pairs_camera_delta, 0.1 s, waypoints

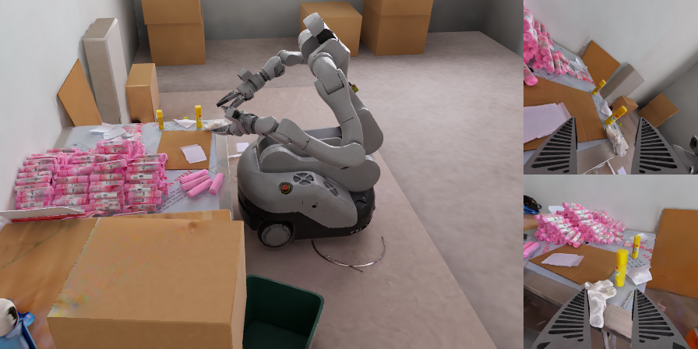R -187 -324 2237, -77 63 -11, -50 -49 71, 77. L -185 -235 1972, -68 -18 71, 39 -91 15, 102. Base. Camera 1084, 0 -83 -56

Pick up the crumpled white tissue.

R: position x=+4 y=+1 z=+0 rotation rx=-0.2 ry=-0.4 rz=+0.2 grip=+8 | L: position x=+3 y=-1 z=-2 rotation rx=-0.8 ry=-0.1 rz=+0.7 grip=+6 | base forward=-1 left=+0 turn_left=+0.0
